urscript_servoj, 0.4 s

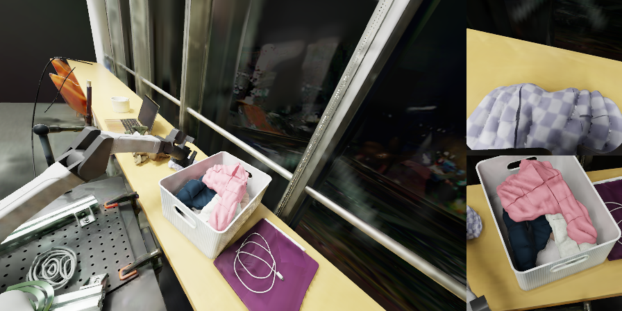R joints 26 155 135 -19 0 0, 605 294 27, 70 34 -63, 44 -90 0, 68. Camera 300 -398 566, 59 65 -49, 80 -56 21
servoj([0.4524, 2.7125, 2.3612, -0.3281, -0.0018, -0.0014])
rq_move(22)

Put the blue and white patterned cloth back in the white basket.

servoj([0.4427, 2.7735, 2.4067, -0.2691, -0.0241, -0.0195])
rq_move(163)
